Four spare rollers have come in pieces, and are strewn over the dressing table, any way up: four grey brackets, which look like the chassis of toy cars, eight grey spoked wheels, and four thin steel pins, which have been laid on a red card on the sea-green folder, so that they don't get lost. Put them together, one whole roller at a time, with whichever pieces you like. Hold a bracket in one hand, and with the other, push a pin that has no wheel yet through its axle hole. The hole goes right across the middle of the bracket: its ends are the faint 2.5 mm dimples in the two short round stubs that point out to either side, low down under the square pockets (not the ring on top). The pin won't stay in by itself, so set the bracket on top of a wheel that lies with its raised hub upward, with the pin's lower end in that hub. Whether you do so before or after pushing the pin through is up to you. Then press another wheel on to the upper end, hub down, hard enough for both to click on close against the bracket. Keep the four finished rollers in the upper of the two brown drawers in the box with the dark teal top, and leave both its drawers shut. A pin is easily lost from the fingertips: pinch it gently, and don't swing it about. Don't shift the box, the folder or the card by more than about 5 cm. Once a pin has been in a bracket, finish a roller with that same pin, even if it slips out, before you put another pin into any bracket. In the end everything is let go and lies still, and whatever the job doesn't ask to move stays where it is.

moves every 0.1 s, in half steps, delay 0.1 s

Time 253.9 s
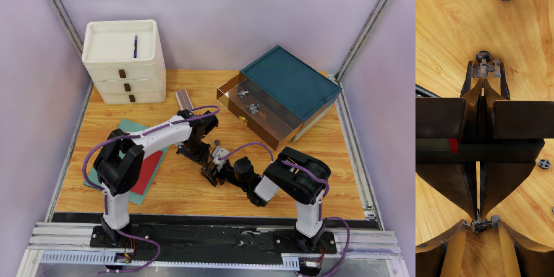C560 R494735355418527551553498585045 L492729354499600502552499585000

hold
L497502499499500503514
L497500499499500503512
L497500499499500503510
hold
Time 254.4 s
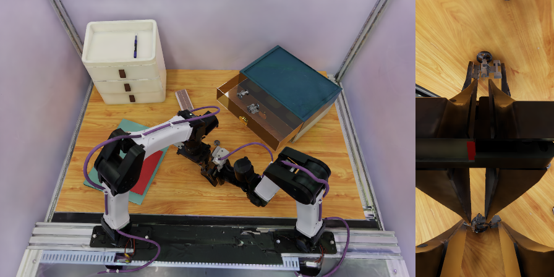C560 R494735355418527551553498585045 L492730354499600501552500585013

L499494503
L499494503
L499494503
L499494503
L499484503
L499474503
R500502500 L498462505
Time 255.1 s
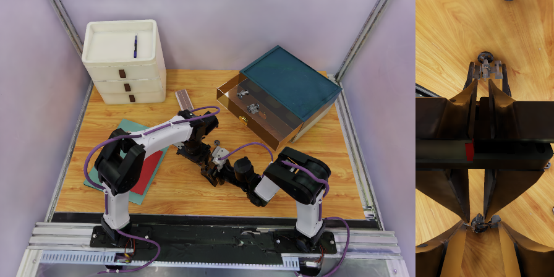C560 R494735355418527551553498585045 L492729354498600501552500585013

R500504500 L496456506
L493456528502500499526
L492456551502502499526
L506470572502502499519
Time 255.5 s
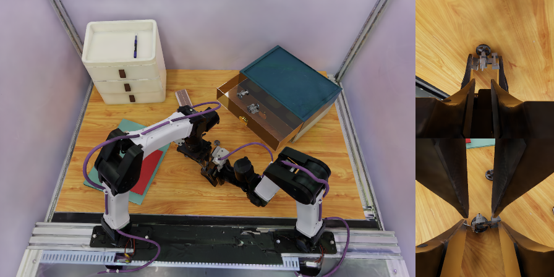C560 R494735355418527551553498585045 L494723357500600502553498585037

L515496581
L522516575495502504500
L527524571494504502500
L527522573
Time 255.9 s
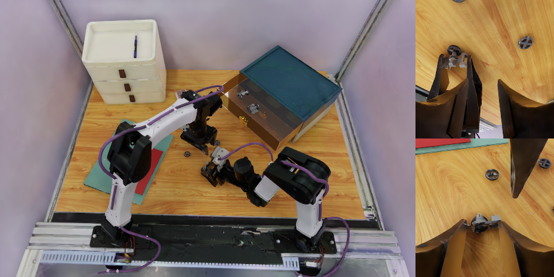C560 R494735355418527551553498585045 L499724372500600503552498585038

L525520572
L520532559
L512544542
L505548528494502500500
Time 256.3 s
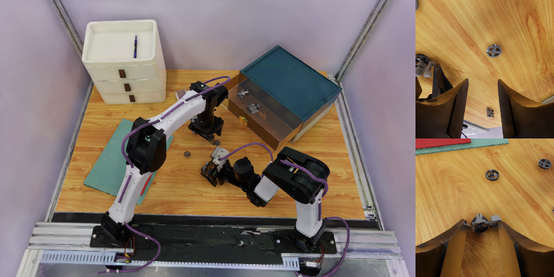C560 R493735355418526551553498585045 L504728381500600503552497585038

L504540524
L503524522
L502518518
L500516513
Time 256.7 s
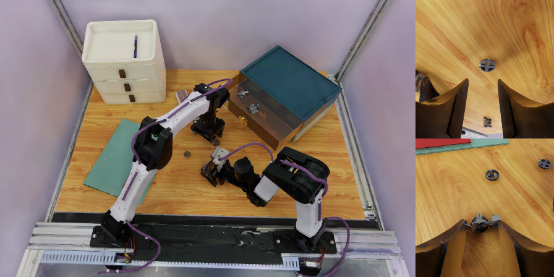C560 R493735355418526551553498585045 L505734383499600501553500585038

L499520511
L499526509
L496528508
L496532506
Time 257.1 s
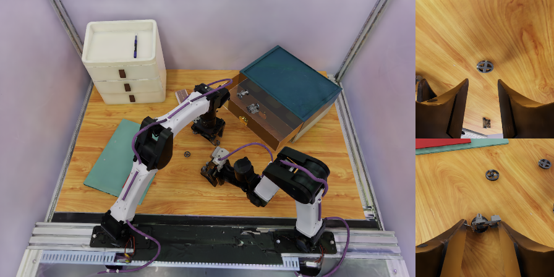C560 R493735355418526551553498585045 L505735383499600501553500585038

L498530507
L498530507
L496526508
L496522506
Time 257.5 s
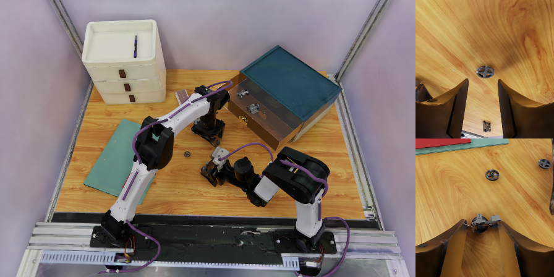C560 R493735355418526551553498585045 L505738384499600501553500585038

L496516506
L496516506
L496514506
L496514506
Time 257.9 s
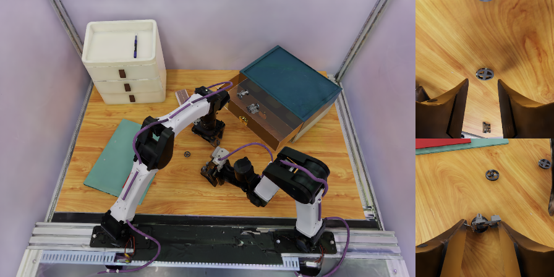C560 R493735355418526551553498585045 L505738384500600501553499585038

L495512504
L496510501
L500504500
hold
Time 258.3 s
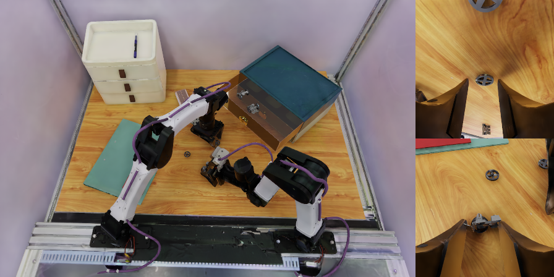C560 R493735355418526551553498585045 L504740384500600500553500585038

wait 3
L501502502
L501504504
L501504504
L501504504
L502498506
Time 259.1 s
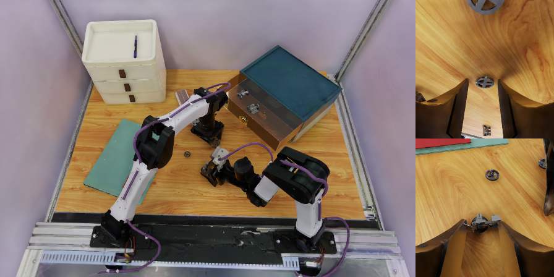C560 R493735355418526551553498585045 L504741384500600499553500585038

L502498506
L502498506
L502496506
L502498506
L502496506
L501496504
L501498504
hold
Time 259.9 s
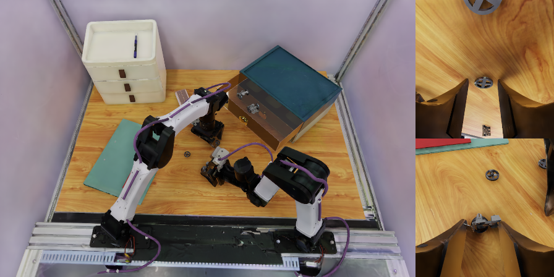C560 R493735355418526551553498585045 L504741385500600500553500585038

hold
hold
hold
L498498501500500500494
L498498501500500500494
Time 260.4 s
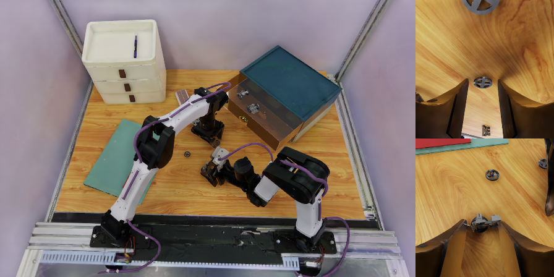C560 R493735355418526551553498585045 L505741385500600500553500585037

L498498501500500500488
L498498501500500500488
L500498500500500500488
L500498500500500500488
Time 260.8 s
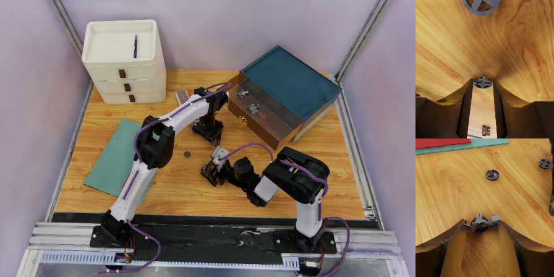C560 R493735355418526551553498585045 L504741385501600500553500585025

L500498500500500500494
L499498498500500500494
L499476498500500500494
L499452498500500500504
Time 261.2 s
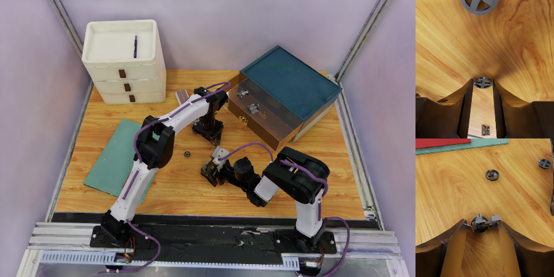C560 R493735355418526551553498585045 L505741385501600500553499585024

L492416484
L481392464
L461414431495500504500
L455420414
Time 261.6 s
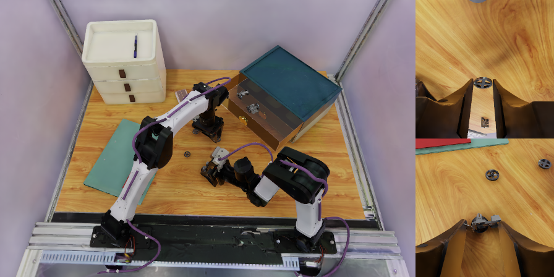C560 R493735355418526551553498585045 L502732382499600499553502585024

L454432404
L462446416507500495500
L474464424509500495500
L480478429509500495500
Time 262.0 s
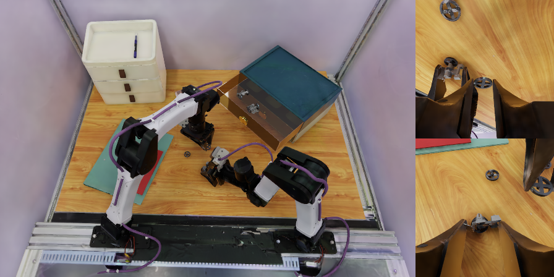C560 R493735355418526551553498585045 L493726369498600497553504585024

L489482444507498495500
L496484453509498495500
L501486460509496495500
L498490458507498495500
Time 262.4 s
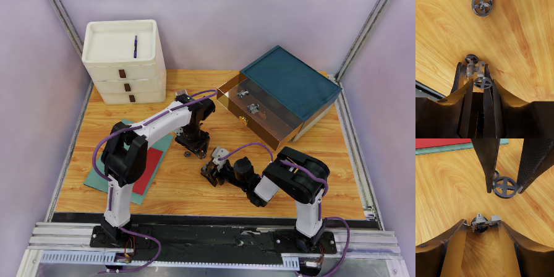C560 R493735355418526551553498585045 L491726362499600498554502584024

L499488460505498496500
L500486468505496496500
L503488478505496496500
L508492480505496496500
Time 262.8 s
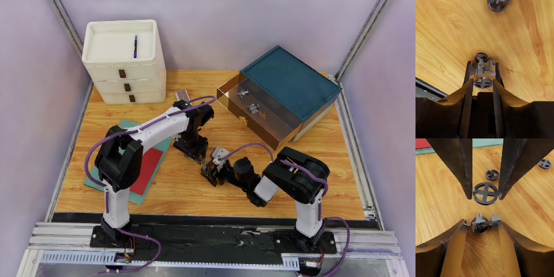C560 R493735355418526551553498585045 L489726358499600498554502584024

L512496481
L514500480
L516500480
L513498483
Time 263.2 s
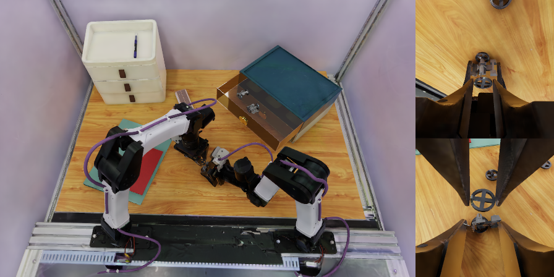C560 R493735355418526551553498585045 L491727357499600499554501584024

L509494484
L506494485
L504492486
L504492486
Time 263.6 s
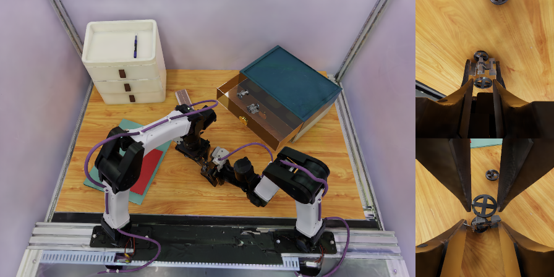C560 R493735355418526551553498585045 L492728356500600499554500584024

L503492484
L502492487
L502490493
L500492500
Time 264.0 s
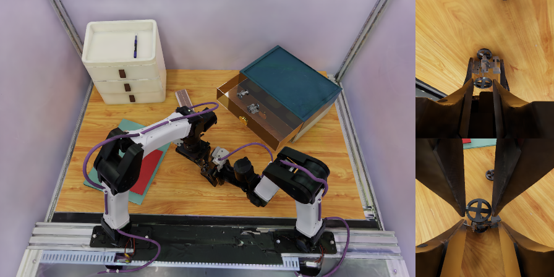C560 R493735355418526551553498585045 L492727354500600500553500585024

hold
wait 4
L496508501
L496514501
L496514501
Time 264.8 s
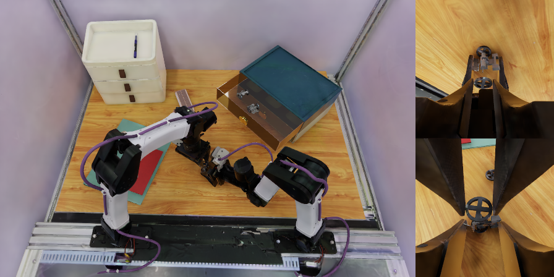C560 R493735355418526551553498585045 L492727354501600500552499585024

L497510503
L498506505
L498504505
L497504503
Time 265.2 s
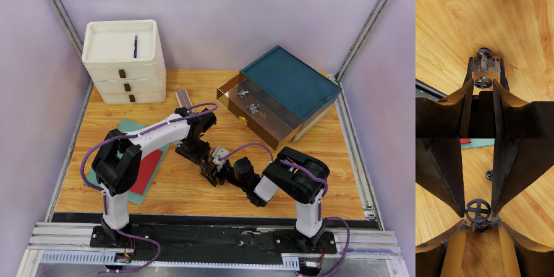C560 R493735355418526551553498585045 L492727354501600501552499585024

L496504501
L498504501
L498504501
L498504501
L498504501
L498504501
hold
L500504500
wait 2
L499504503
L497504503
L497504503
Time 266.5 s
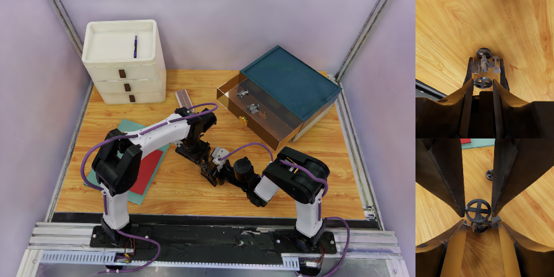C560 R493735355418526551553498585045 L492728354501600500553499585024

L497502503
L499500503
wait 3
L499504503
L501508502
L500512500
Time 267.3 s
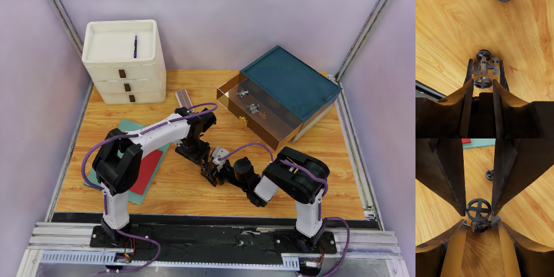C560 R493735355418526551553498585045 L492728355501600501553499585024

L499514498
L499516498
L500516500
L499516498
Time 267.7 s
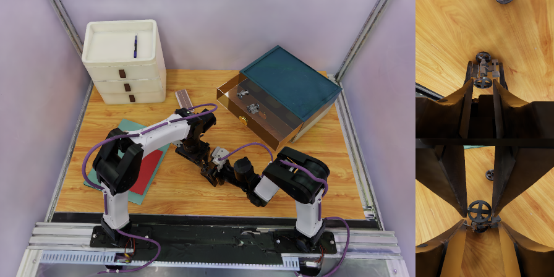C560 R493735355418526551553498585045 L492729355501600501553499585024

L499520498
L499522498
L501522497
L502516499
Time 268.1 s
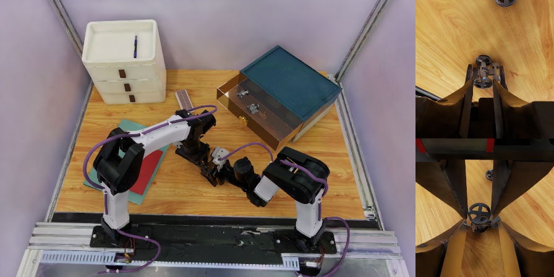C560 R493735355418526551553498585045 L492731355501600501553499585024

L501510497
L502508499
L501508497
L501508497
L501508497
L501508497
L502508499
L501508497
L501508497
L501508497
L501508497
L502508499
L500504500
L500500500
L500500500498500501514
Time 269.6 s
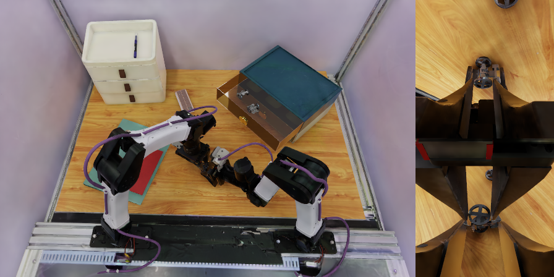C560 R493735355418526551553498585045 L492732355501600501553499585024

L500500500498500501506
hold
L505500507
L504500505
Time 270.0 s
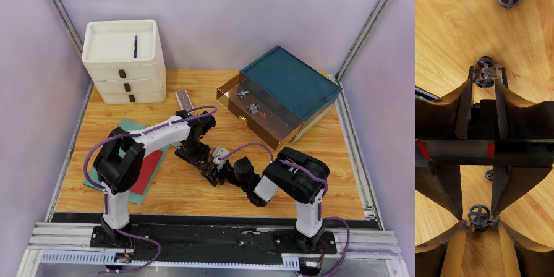C560 R494735355418526551553498585045 L491732354501600500553500585030

L504500505
L504500505
L504500505
L504500505
L503486503
L501472504
L499446504
L499420504
L466426501501512502500
L430444494501522504500
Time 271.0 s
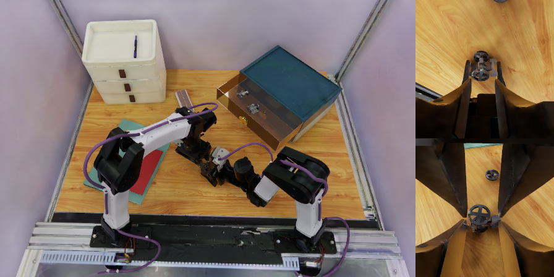C560 R493735355418526551552498585045 L493727356502600501554498584030

L409462487500530506500
R504490499 L398464487502536506500
R505478496 L402464487503542503500
R507470495 L406470486503544501500
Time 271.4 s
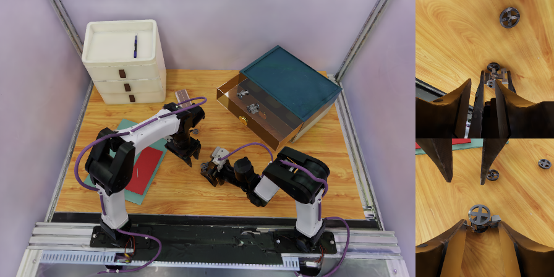C560 R494735355418527551552498585045 L479726356498600499564502577030

R518458490 L405474488503546503500
R525446485 L406476490505546502500
R528438484505502507500 L411476495506546500500
R528428484505502509500 L410476495506546500494
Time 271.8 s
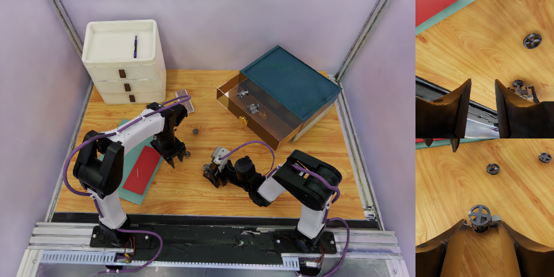C560 R497732352419532550552498585045 L464727355495600496576506565030

R531426485505502509500 L409476500508548499494
R535430484503504508500 L413478498509548501488
R528430490498512507500 L425478498509542501488
R521434495493520505500 L441478501508538499489
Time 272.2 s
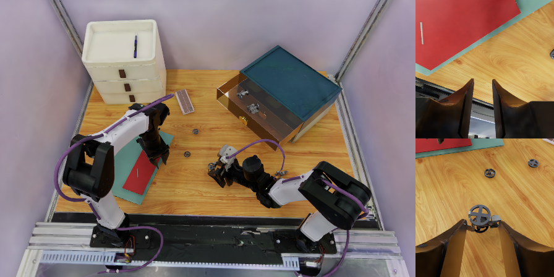C560 R501723349420530552554498584045 L450728354494600497586507550017

R518436502486528503500 L452478502508532499495
R512430511484534503500 L454480501508530499500
R506416517484538508500 L456480500508526499500
R507412519484542508500 L454480501508526499500
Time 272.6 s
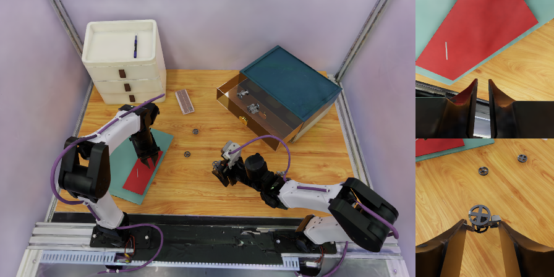C560 R504716349428536559563501577045 L443729354494600497592507539013

R511414519481544507500 L456484502509526501500
R515414520479546507500 L459492504509526501500
R521412524479550507500 L463496502509524501500
R528412526479552507500 L463498504508524499500
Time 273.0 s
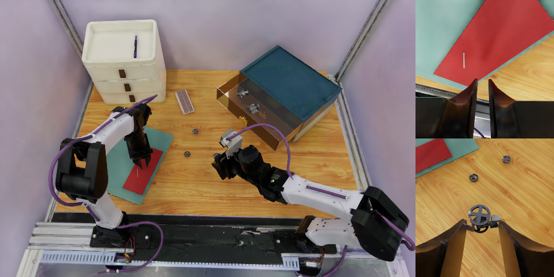C560 R506706352440544567577507564045 L436731354493600497595508529013

R536414532479552507500 L462498507510524499500
R543416538479554507500 L463498509511524501500
R552426547479556507500 L475492508511518501500
R561440555479558505500 L487484511511514501500
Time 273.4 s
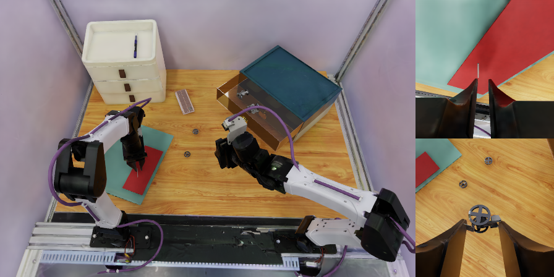C560 R510695356456552573588512545045 L431734353492600497597508521013

R570460561476560504500 L495480510510508499500
R570470561476560504500 L499478509508506499500
R568476561478558503500 L500478506508504499500
R568478563480558505500 L499478504508502499500
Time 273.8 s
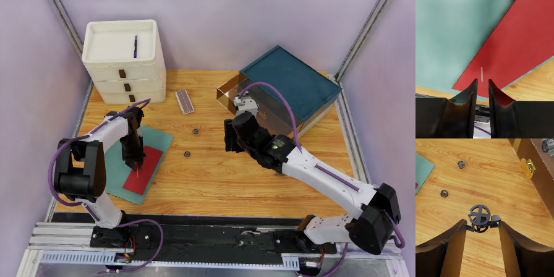C560 R520692365477563574597513519045 L430734354492600499598508518013

R568480563482556504500 L499478504508502499500
R568478563482556504500 L499482503
R566478564484556503500 L500492500
R564478563484556503500
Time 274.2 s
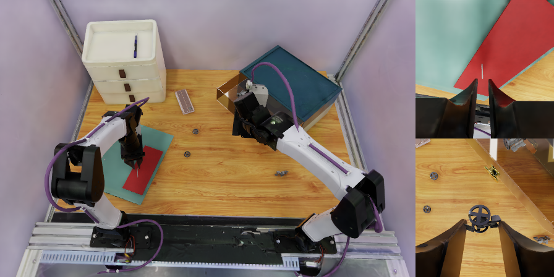C560 R529692375497573568599511493045 L430731355493600504598507517013

R567480559484558503500
R569482559484558501500
R552482539492544501500
R548484534494540500500
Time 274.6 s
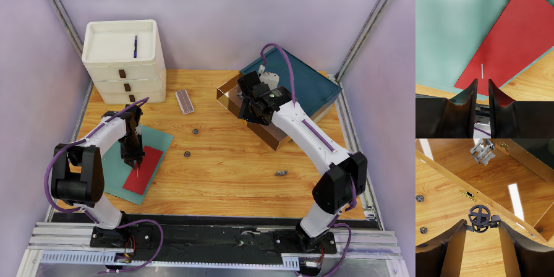C560 R538691385513580558594508468045 L430731355493600504598507517013

R543484527494536500500
R542478536496536499500
R536480532500532500500
R536484524499528498500
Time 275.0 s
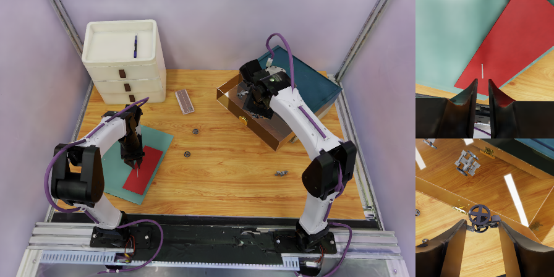C560 R543691389521584550590504456045 L430731355493600504598507517013

R529484517501524497500
R527480524504524499500
R527482524504524499500
R529482524504524499500
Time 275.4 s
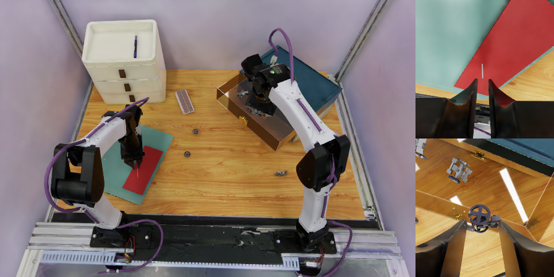C560 R545692390525586545586501450045 L430731355493600503598507517013

R529482522504522499500
R526482521504520499500
R523482517506518498500
R520482514508516497500
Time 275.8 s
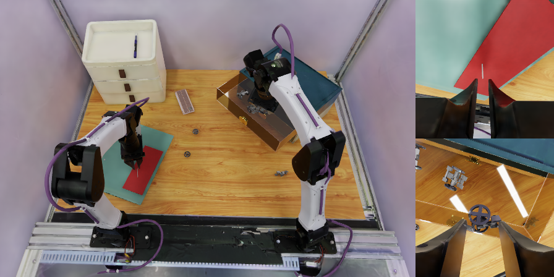C560 R547691393528587541583499445045 L430732355492600503598507517013

R514484510509512497500
R512482511510510499500
R511482513512510498500
R511482513512510498500
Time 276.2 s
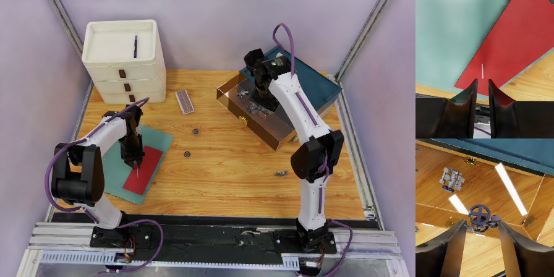C560 R548692392529587539582498443045 L430732355492600503598507517013

R508482512510508499500
R506484511509506501500
R505486507507504502500
R503494503
